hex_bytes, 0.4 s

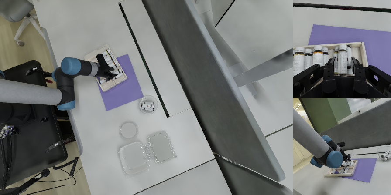R -214 816 306, 46 86 22, 43 0 -90, 33. Camera 887, 0 99 17, 100 0 0

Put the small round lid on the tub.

7CCBBF5D07D766D8A688C
